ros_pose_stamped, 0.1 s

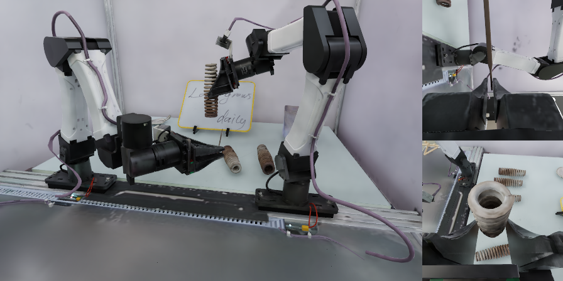R 202 -50 261, -11 95 -29, 99 11 -3, 48. L -62 -113 172, 71 -71 -2, -2 -4 100, 4. Camera -598 -197 403, 92 17 -36, 18 -98 0
right_pose: {position: {x: 0.2019, y: -0.0501, z: 0.2608}, orientation: {x: -0.540, y: -0.593, z: -0.390, w: 0.451}}
right_gripper: {position: 0.0476}
left_pose: {position: {x: -0.0623, y: -0.1127, z: 0.1715}, orientation: {x: 0.663, y: 0.261, z: 0.282, w: 0.642}}
left_gripper: {position: 0.0044}

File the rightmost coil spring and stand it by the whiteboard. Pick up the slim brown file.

right_pose: {position: {x: 0.2592, y: -0.0417, z: 0.2399}, orientation: {x: -0.585, y: -0.549, z: -0.444, w: 0.400}}
right_gripper: {position: 0.0034}
left_pose: {position: {x: -0.0907, y: -0.0998, z: 0.1541}, orientation: {x: 0.685, y: 0.215, z: 0.265, w: 0.643}}
left_gripper: {position: 0.0000}
